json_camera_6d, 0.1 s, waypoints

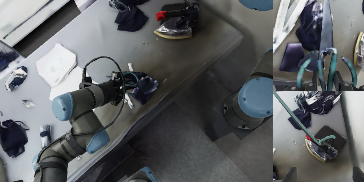R 181 -359 554, -6 -8 100, 80 -60 0, 88. L -38 -28 795, 55 -26 79, 8 -93 -36, 29. Camera 864, -22 -32 -92
{"right": {"position": [0.181, -0.359, 0.554], "rotation": [-0.593, -0.799, -0.099, 0.803, -0.595, -0.001], "gripper": 0.088}, "left": {"position": [-0.038, -0.028, 0.795], "rotation": [-0.830, -0.263, 0.492, 0.079, -0.928, -0.364], "gripper": 0.029}}

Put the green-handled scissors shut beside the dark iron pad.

{"right": {"position": [0.181, -0.359, 0.554], "rotation": [-0.593, -0.799, -0.099, 0.803, -0.595, -0.001], "gripper": 0.088}, "left": {"position": [-0.038, -0.030, 0.796], "rotation": [-0.830, -0.266, 0.490, 0.087, -0.930, -0.358], "gripper": 0.000}}
